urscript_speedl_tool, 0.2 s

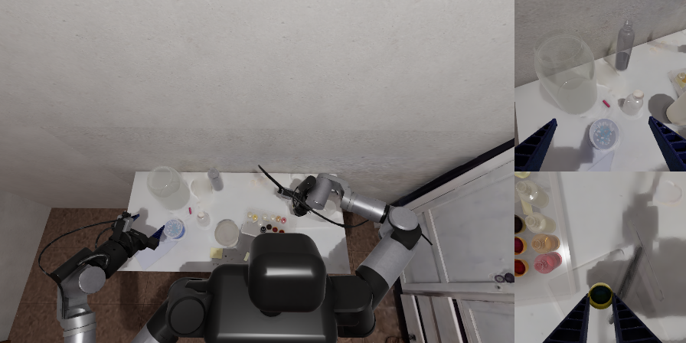R 176 1135 319, -23 97 8, 35 1 93, 26. L -386 917 201, 31 58 75, 92 0 -39, 103. Camera 1208, 0 92 40, 100 0 0

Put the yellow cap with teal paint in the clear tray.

speedl(in_tool([-0.034, -0.133, -0.008, 0.00, 0.00, 0.00]), a=5) # right
rq_move(217) # right
speedl(in_tool([0.000, 0.000, 0.000, 0.00, 0.00, 0.00]), a=5) # left
rq_move(0) # left
